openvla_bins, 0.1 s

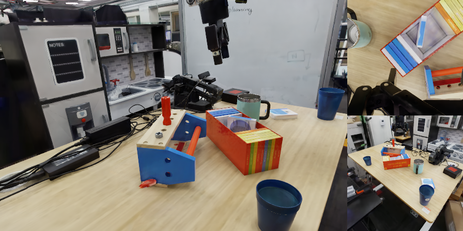R 145 -160 638, 25 91 32, -41 40 -82, 89. Camera 360, -5 -93 -36

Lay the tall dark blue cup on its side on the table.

148 124 137 126 125 120 255
